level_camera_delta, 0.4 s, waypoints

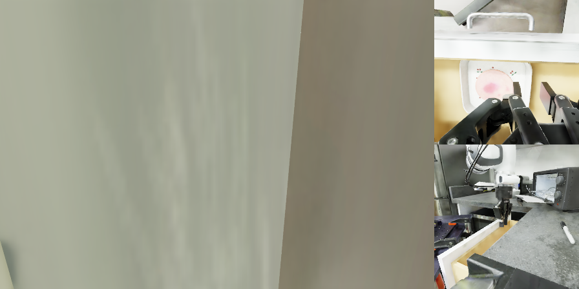R 35 584 755, 10 99 1, -98 10 -16, 30. Camera 546, 0 47 88, 100 0 0

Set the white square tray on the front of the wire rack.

R489507520501501494501
